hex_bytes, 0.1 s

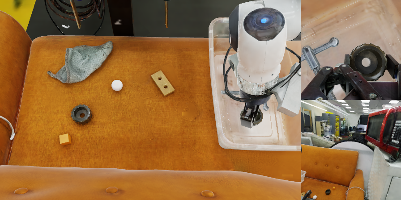R 303 641 275, 28 95 -13, -49 3 -87, 61. Camera 675, 0 89 45, 100 0 0

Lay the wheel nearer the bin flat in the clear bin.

7FD803805800800800990
